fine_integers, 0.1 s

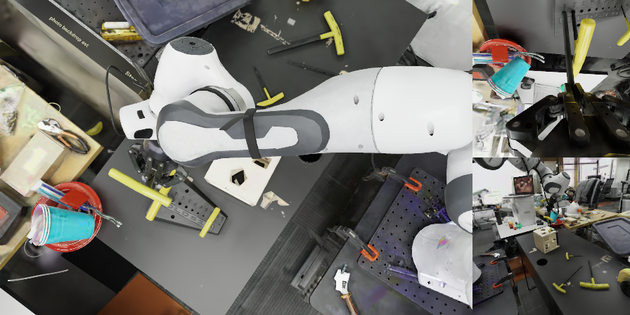R 657 263 246, -7 68 -73, -100 -10 0, 11. Camera 476 209 1111, 8 -11 -99, -83 -56 0
65711,26267,24616,-18852,17065,7368,1097

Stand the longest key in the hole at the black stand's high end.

65804,26373,24373,-18838,17065,7382,0
